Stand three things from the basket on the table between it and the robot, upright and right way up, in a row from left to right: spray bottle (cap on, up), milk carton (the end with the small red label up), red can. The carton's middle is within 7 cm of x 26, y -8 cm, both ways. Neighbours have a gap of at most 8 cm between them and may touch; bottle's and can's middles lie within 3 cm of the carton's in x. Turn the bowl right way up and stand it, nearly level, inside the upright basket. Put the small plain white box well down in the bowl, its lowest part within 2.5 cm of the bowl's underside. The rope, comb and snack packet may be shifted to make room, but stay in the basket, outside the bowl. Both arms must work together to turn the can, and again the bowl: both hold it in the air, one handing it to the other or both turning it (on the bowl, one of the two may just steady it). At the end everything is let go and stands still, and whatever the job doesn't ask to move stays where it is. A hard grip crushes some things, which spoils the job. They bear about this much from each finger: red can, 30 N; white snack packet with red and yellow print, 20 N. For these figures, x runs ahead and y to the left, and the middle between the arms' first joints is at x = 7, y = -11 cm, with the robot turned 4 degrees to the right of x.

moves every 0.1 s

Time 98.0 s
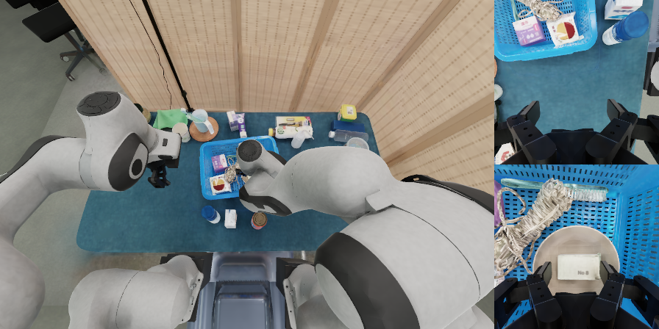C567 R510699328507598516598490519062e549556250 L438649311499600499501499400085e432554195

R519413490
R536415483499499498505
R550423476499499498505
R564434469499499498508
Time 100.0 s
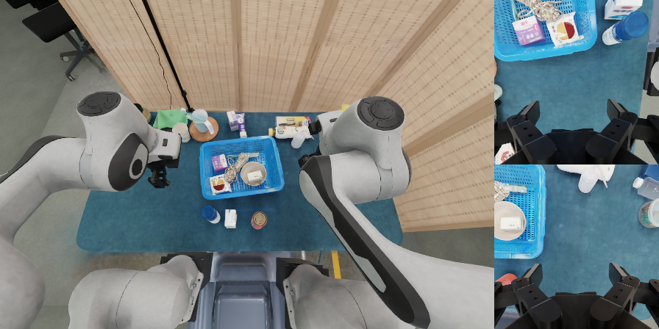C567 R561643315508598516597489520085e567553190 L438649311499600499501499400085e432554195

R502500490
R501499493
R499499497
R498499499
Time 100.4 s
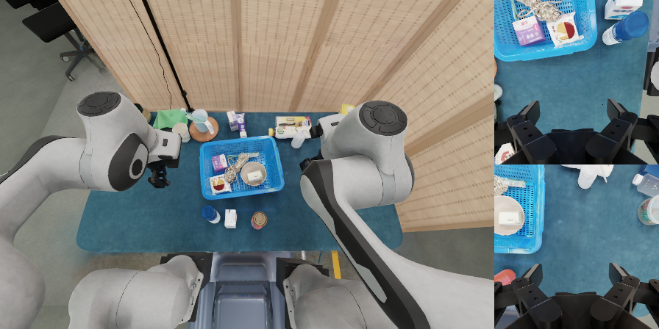C567 R562643313508598516597489521085e566554187 L438649311499600499501499400085e432554195

R498500501
R499500502
R500501502
R500501502
R500501502
R500501502
R500501502
R500501502
R500501502
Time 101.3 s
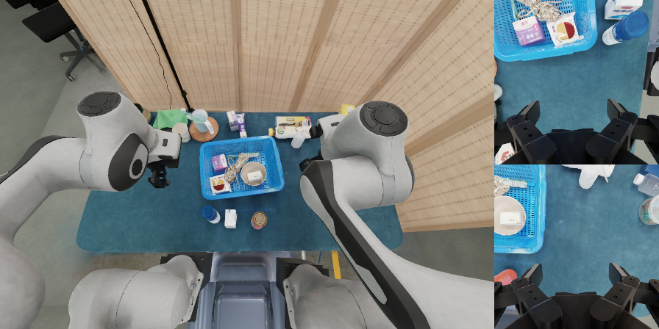C567 R562643313508598516597489521085e566554187 L438649311499600499501499400085e432554195

R500500502
R500499502
R500499502
R500498502
R500498502
R500498502
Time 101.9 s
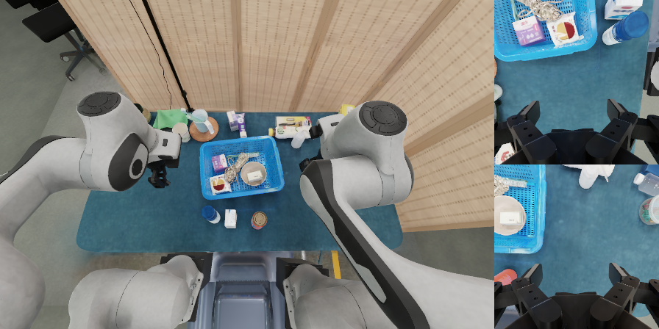C567 R562643313508598515597489521085e566554187 L438649311499600499501499400085e432554195

hold
hold
hold
hold
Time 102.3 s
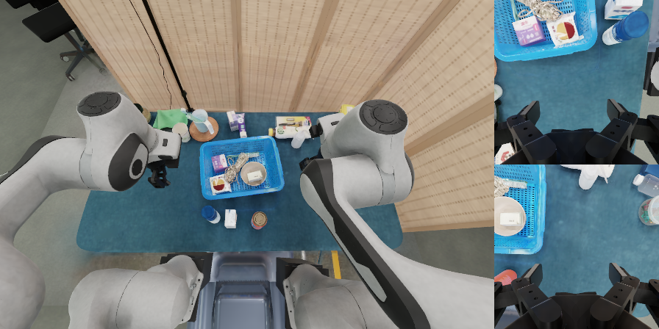C567 R562643313508598516597489521085e566553187 L438649311499600499501499400085e432554195

hold
hold
hold
hold
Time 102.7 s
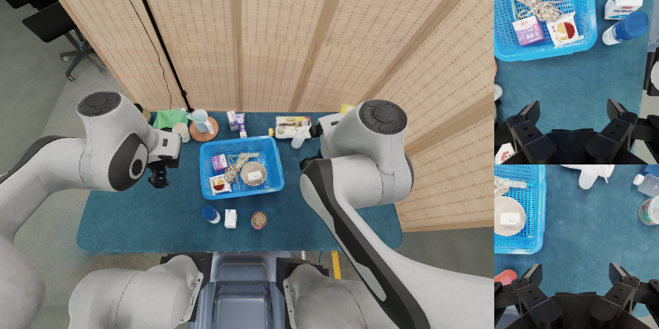C567 R562643313508598516597489521085e566553187 L438649311499600499501499400085e432554195

hold
hold
hold
hold
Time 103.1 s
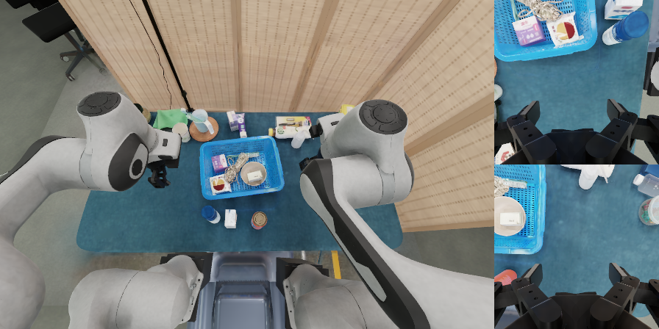C567 R562643313508598516597489521085e566553187 L438649311499600499501499400085e432554195

done
